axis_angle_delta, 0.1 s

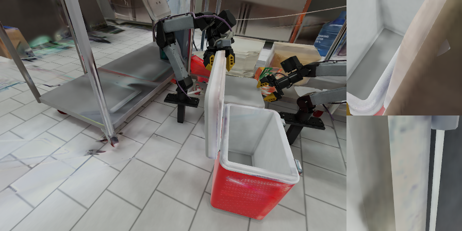R 61 -114 271, -10 76 -64, 3 -64 -77, 85. L -173 131 477, -71 -36 -60, -48 87 4, 64. Camera -887 128 776, 75 22 -62, 28 -96 1

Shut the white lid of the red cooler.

right position: 0.0 0.0 0.0; gripper: 8.4
left position: -0.6 -5.6 3.1; rotation: 0.07 0.84 0.53 15.0; gripper: 6.0
